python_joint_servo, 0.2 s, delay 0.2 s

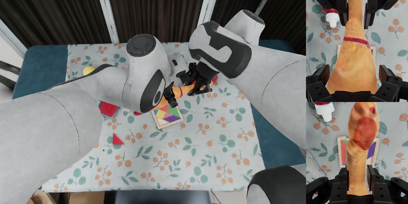R joints 6 23 -5 -108 29 118 7, 587 -154 166, -16 39 -91, -93 -38 0, 24. L joints -10 19 -19 -117 -7 147 1, 557 -72 184, 10 -24 -96, -93 -38 0, 73. Camera 223 -24 860, 41 2 -91, -1 -100 -2
right.servo_j([0.104, 0.408, -0.079, -1.878, 0.502, 2.060, 0.130])
right.gripper.move(0.024)
left.servo_j([-0.169, 0.337, -0.329, -2.042, -0.120, 2.557, 0.018])
left.gripper.move(0.073)

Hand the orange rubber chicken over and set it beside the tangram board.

right.servo_j([0.104, 0.405, -0.080, -1.878, 0.501, 2.054, 0.132])
right.gripper.move(0.000)
left.servo_j([-0.168, 0.341, -0.328, -2.042, -0.120, 2.561, 0.020])
left.gripper.move(0.085)
